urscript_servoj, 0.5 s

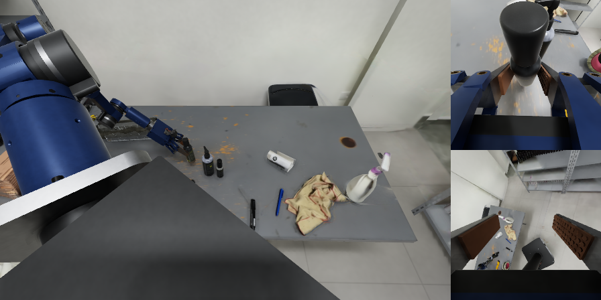R joints 98 -11 -121 -54 -139 -78, 254 -503 769, 59 2 -81, -51 -76 -39, 75. L joints 77 25 -64 -31 -57 -30, 346 563 115, 35 -66 -66, -82 -55 12, 37. Torso joints 281. Base. Head 40 52. Camera 6 39 871, 47 41 -78, 65 -76 -1
servoj([1.7026, -0.1949, -2.1121, -0.9435, -2.4320, -1.3589]) # right
rq_move(0) # right
servoj([1.3519, 0.4449, -1.1228, -0.5497, -0.9994, -0.5198]) # left
rq_move(131) # left
set_torso([0.281])
set_base([0.000, 0.000, 0.0000])
set_head([0.6981, 0.8995])

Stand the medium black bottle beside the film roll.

servoj([1.5983, 0.4450, -1.1945, -1.0115, -1.0563, -0.4275]) # left
rq_move(255) # left
set_head([0.6970, 0.8999])
